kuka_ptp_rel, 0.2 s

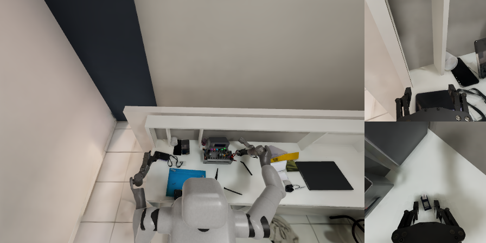R joints 57 46 -69 -36 32 17 53, 567 -402 29, 37 34 -86, 68 -73 1, 31. L joints 18 17 -24 -111 -13 22 -32, 465 345 156, 93 -22 -28, -24 -97 -3, 72. Camera -42 74 1228, 62 4 -78, 5 -100 -1

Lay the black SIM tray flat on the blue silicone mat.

R: PTP_REL {A1 0.10, A2 -3.18, A3 -0.52, A4 5.54, A5 -0.60, A6 -3.32, A7 0.92}
R: GRIP(31.1)
